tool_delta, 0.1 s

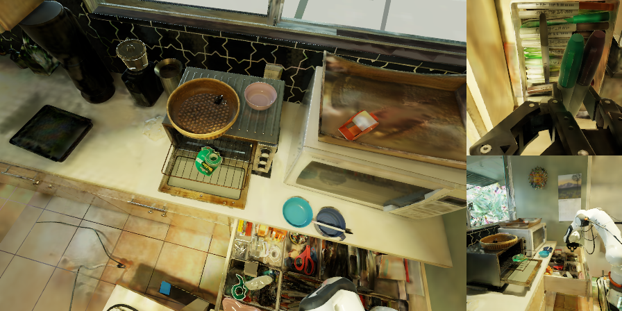R 473 916 -157, 33 94 -10, 25 2 97, 30. Camera 882, 0 89 46, 100 0 0

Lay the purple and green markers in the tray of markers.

R497527576497498497471
